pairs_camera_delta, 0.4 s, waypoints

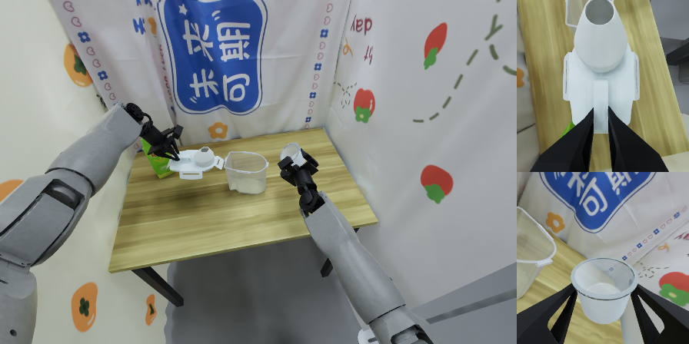R 131 -53 850, -18 -71 68, 72 -57 -40, 77. L -305 -57 868, 49 58 65, -3 76 -65, 19. Base. Head 10 49. Camera 815, -2 -66 -75

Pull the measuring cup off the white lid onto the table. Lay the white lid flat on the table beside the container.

R: position x=+28 y=+53 z=+70 rotation rx=-13.1 ry=-22.1 rz=+13.6 grip=-17 | L: position x=-28 y=+67 z=+41 rotation rx=+0.0 ry=-5.8 rz=-5.8 grip=-19 | base forward=+0 left=+0 turn_left=+0.0 | head pan=+0.0 tilt=+0.1
